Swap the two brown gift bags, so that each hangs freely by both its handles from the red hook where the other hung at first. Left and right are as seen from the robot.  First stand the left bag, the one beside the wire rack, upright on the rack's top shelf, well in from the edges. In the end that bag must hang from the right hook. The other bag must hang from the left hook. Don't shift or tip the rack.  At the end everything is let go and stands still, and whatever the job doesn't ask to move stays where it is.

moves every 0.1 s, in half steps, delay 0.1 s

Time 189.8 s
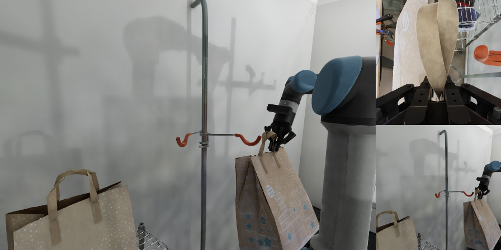C511 R585565468464591480435491575010

R440482417534554531490
R456490441524538521490
R473496465513522514490
R485500482507512508490
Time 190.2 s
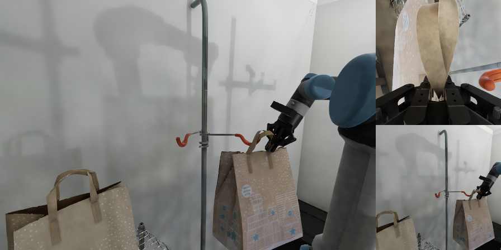C511 R577562458452588504456472585010

R493502492504506505490
R497502497
hold
hold
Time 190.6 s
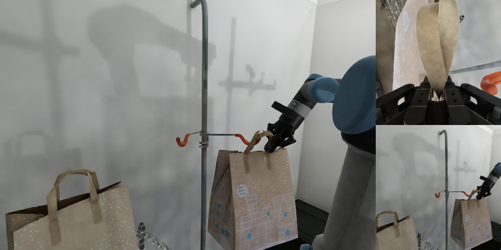C511 R576562456450586508460469586010

hold
R494502502
R477504501499502496490
R450506502498504494490
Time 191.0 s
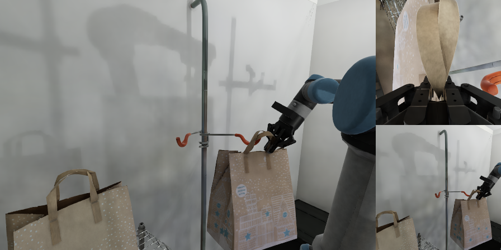C511 R576562456449586508461469586010

R418508503497506492490
R387510498497510492490
R358512494498512494490
R336510484499516496490
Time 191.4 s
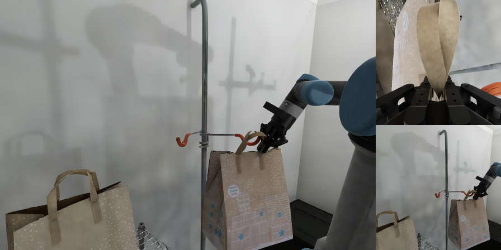C511 R568562456452587509462470588010

R322508474499518498490
R316506462500518500490
R319504454501518502490
R334502449501516504490
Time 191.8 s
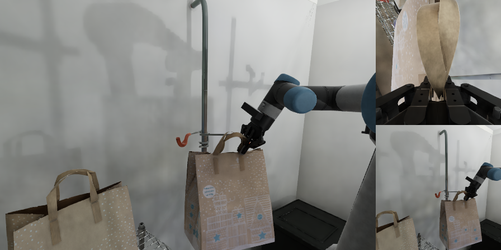C511 R547563454453588512468470590010

R359500451500514506490
R393500460499510504490
R429502472499506504490
R458502483
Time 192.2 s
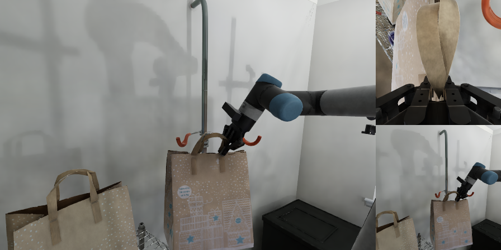C511 R530563448452586516475469592010

R478504491
R490504497
R496504499
R498504501
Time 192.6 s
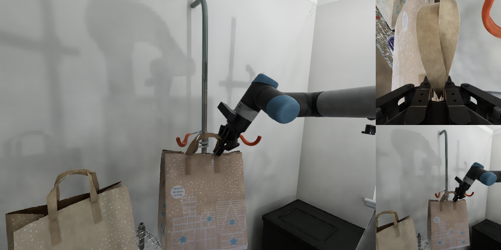C511 R526563447451586516476469592010

R498504501
hold
hold
hold
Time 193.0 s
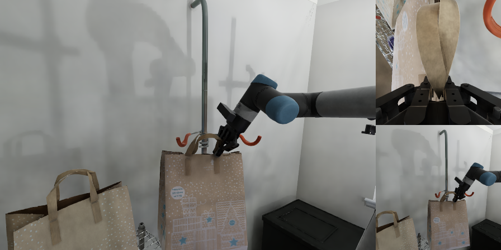C511 R526563446452586516476469592010

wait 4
R498498501499502498490
R489500504499508496490
R477504506496516495490
R461508509494526494490
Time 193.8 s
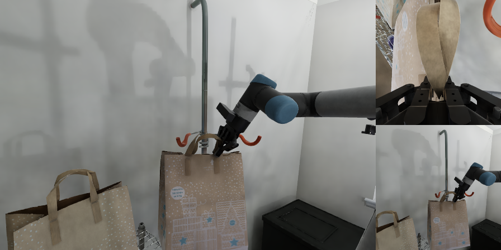C511 R525563447452586516477470592010

R444512511494536494490
R428514512494544494490
R415514512494552496490
R404514510495556498490
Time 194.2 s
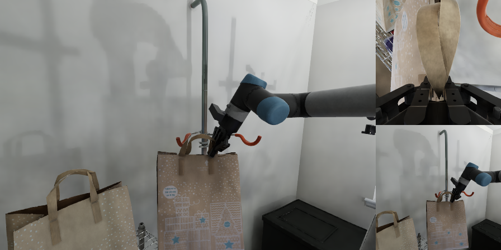C511 R519565448457588520489473596010

R399512507498558501490
R399510503499556504490
R407508500502552506490
R419506498503544508490
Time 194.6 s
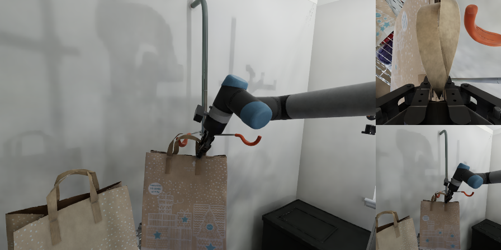C511 R508566449464589528511475596010

R438504498502534506490
R459502497501522504490
R476500498501512504490
R487500500501506502490
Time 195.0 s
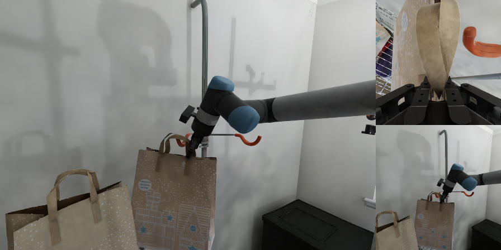C511 R500567449466588534526474593010

R494500500
hold
hold
hold
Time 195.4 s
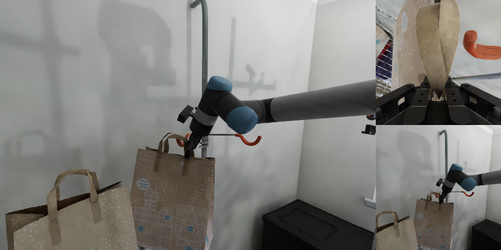C511 R499566448467588535528474592010

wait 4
R506498511494504502491
R509494520491506503491
R510494524489508504491
R515492531485510505491
R516492535483510506491
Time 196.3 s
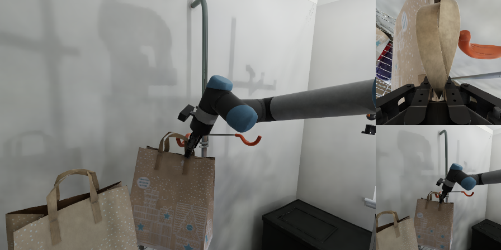C511 R499566450466588533530477592010

R514494529485510505491
R515496531485510505491
R515498531483508506491
R516502535483508506491
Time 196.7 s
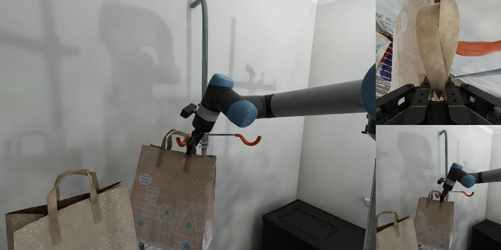C511 R501565454466589529534483592010

R517506537481508506491
R517512538487504505491
R517518538492500503491
R516518535
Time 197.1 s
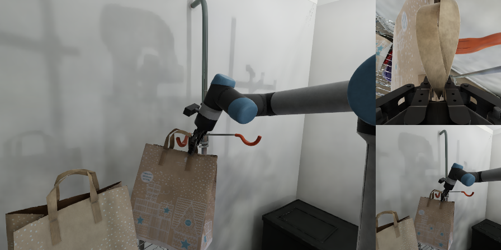C511 R503566458464590524537490592010

R514520533504496499491
R512520530506496498491
R512522528508494497491
R513524525509494495491
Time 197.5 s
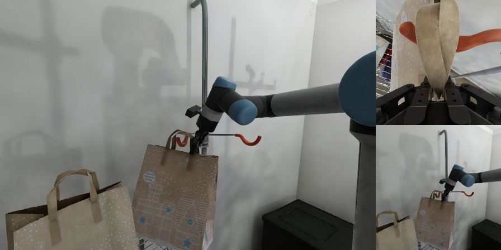C511 R504568462464590524536490593010

R512524523509494495491
R512524521509496495491
R510520516507496496491
R509520514507498496491
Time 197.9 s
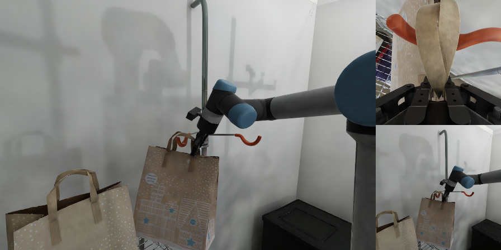C511 R505570465465590527534486593010

R509518514505498496491
R509518514505498496491
R508518512505498496491
R508516510
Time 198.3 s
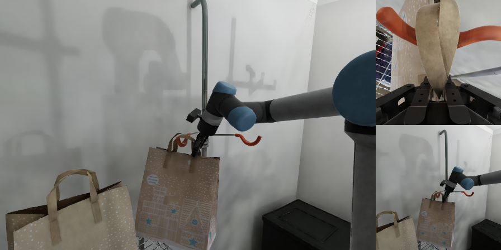C511 R506571467466589529533482593009

R510516509503498497491
R509514508503498497491
R509514508
R507514508503498497491
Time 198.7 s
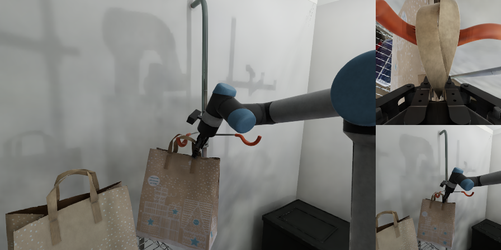C511 R506572468466589530532480593009

R507514508
R506512506503500497491
R506512506
R506512506503500497491
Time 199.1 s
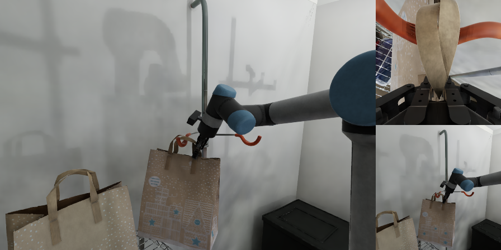C511 R507573469467589532531479593009

R506512504
R506512504504498499491
R506512504
R506512504504498499491
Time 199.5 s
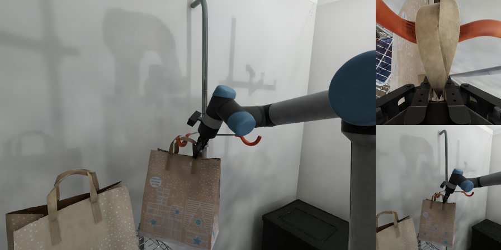C511 R507574470468589533531477592009

R506512504
R506512504503498497491
R506510504
R505510502
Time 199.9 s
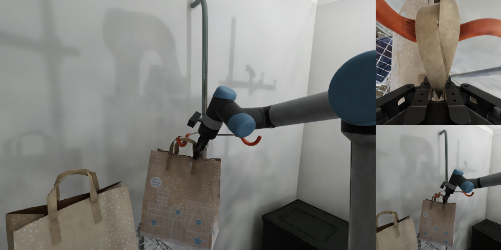C511 R507575470468588534530475592009

R504508501
R504508501
R504506499
R502506499
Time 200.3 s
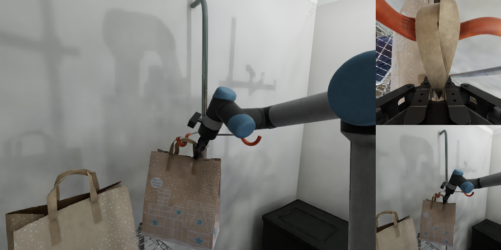C511 R508575471468588535529474592009

R502504499
hold
hold
hold
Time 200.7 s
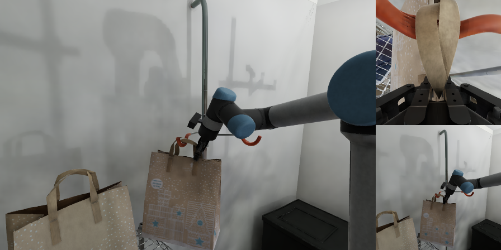C511 R508576471468588534529474592009

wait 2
R500500500500500500540
R499500498498500501540
R497500497496500501540
R496500495494500502540
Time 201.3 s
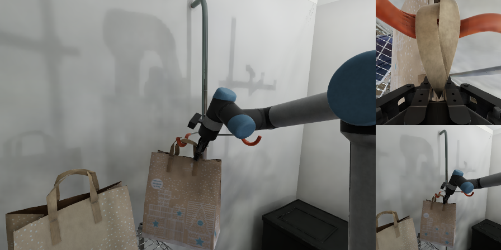C511 R508576471468588534529475592012

R492498490489502506540
R489496487484502508540
R486494484480502509540
R486492484480500509536
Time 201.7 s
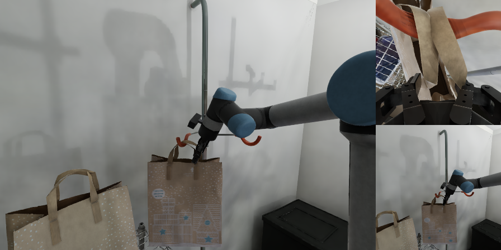C511 R508576469467589530530479593051

R486490484480500509533
R490482484482500508523
R495476485484500510510
R500468487487500506500
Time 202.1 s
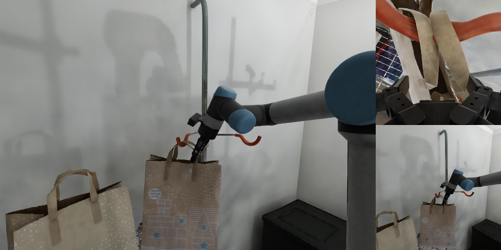C511 R506576467464591523530488595084

R505460490493500504500
R506460494
R505466496
R503474497
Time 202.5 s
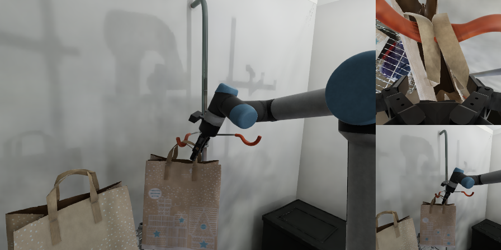C511 R507573466463591518531493595085

R502480499
R500484500
R500486500
R498490501
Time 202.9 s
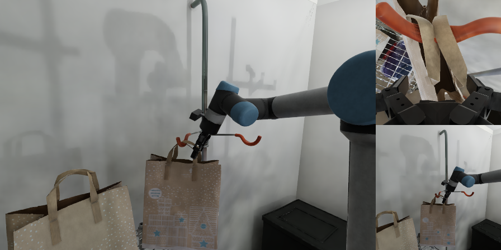C511 R507571466462591518531493595085

R498494501
hold
hold
hold
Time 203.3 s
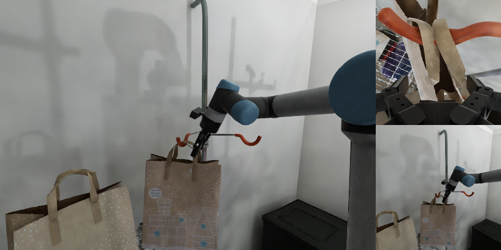C511 R507570466462590519531493595085

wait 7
R504494499
R516468497496496501500
R533432491494492502500
R553388482493486504500
R570352470491482505500
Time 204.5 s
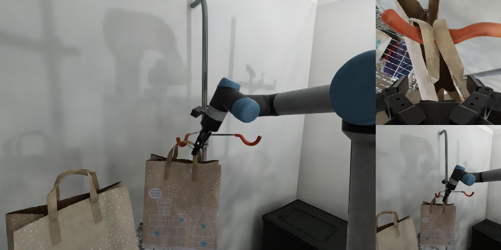C511 R508567465462591517529494595085

R581330458492480507500
R581324447492482509500
R576338444494484508500
R559370450496488508500
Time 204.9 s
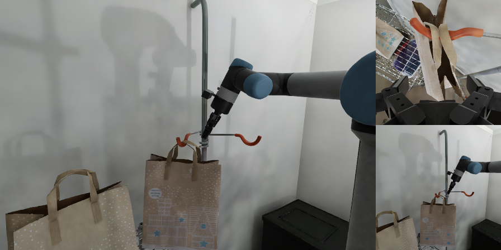C511 R517549461458590511522499598085

R543410464498492505500
R526444476499494504500
R514468487
R508480493
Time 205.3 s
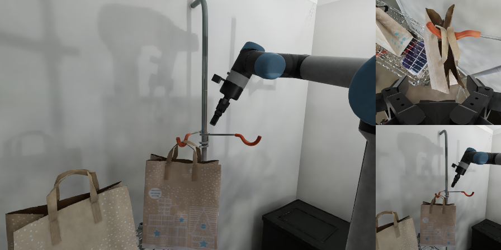C511 R522537457456589507518501598085

R505488496
R503490497
R504492499
R502494499
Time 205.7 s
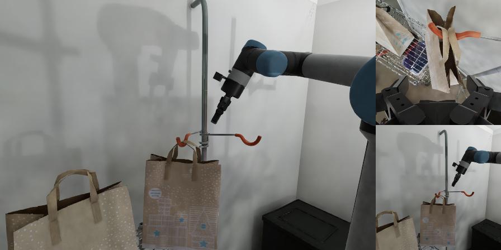C511 R523536456455589507517501599085

hold
hold
hold
hold
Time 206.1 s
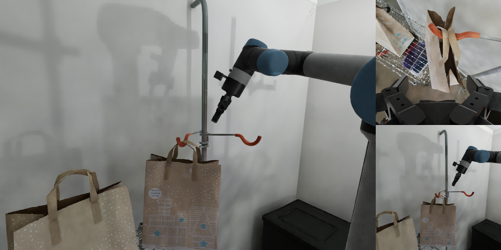C511 R523535456455589508517500599085

R480506496500494500500
R425514484498478501500
R342528459499452503500
R251546421498424505500
R279544428498432505500
R223562382496414508500
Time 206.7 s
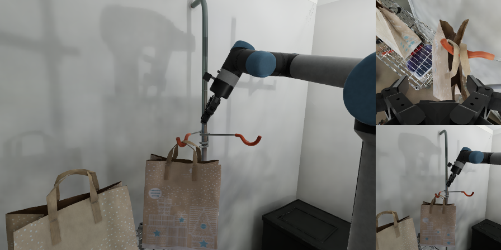C511 R508537452453588500501500600085

R291552403498434505500
R241574350496418508500
R303560377498438505500
R262580324496424508500
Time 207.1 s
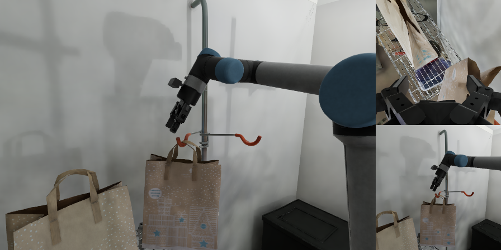C511 R479543439453587484469501595085

R320566359496442506500
R300582317496432506500
R351566357496450506500
R349572338496448506500
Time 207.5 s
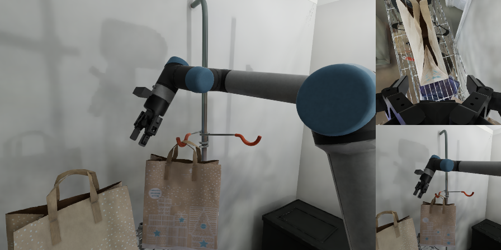C511 R455551421457585471445500583085

R377564356495456504500
R410550391497468503500
R441536427498478501500
R467524459498488501500
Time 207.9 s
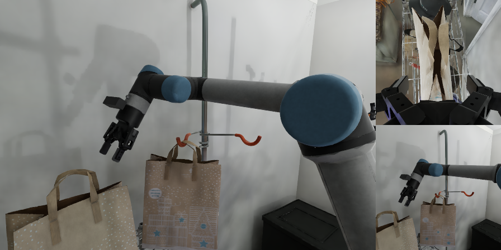C511 R440557404461584462431500572085

R482516479500494500500
R490512491
R494510494
R495508498
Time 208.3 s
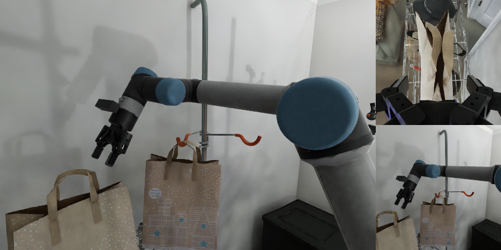C511 R437558400462584461428500569085

R497506499
R498504501
hold
hold
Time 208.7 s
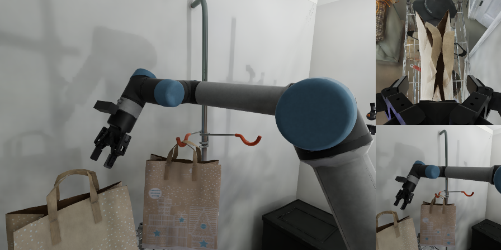C511 R436560400462584461428500569085

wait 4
R501510502497500497500
R499522503494500494500
R498534505490500491500
R497538503490500489500
R494542502488500489500
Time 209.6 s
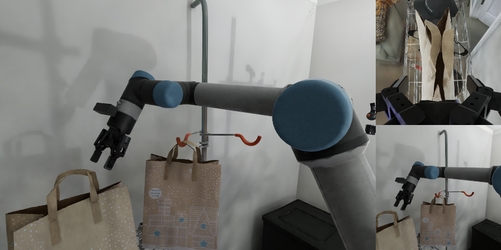C511 R436562400464584459428503569085

R494544500488498489500
R493546498489498491500
R493548498490498491500
R493546498490500491500
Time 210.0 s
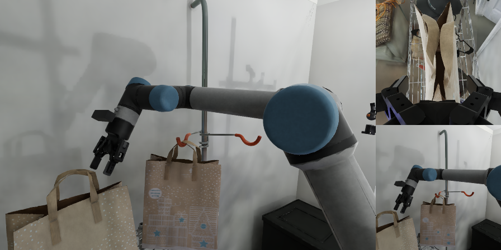C511 R435567400468584455428509568085

R493542498491500492500
R491540492494500494500
R492536490494500496500
R491532486
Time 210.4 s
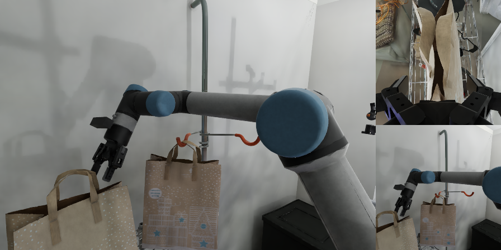C511 R435572400471583453428513568085

R493530486
R493530486
R493528486
R493526486
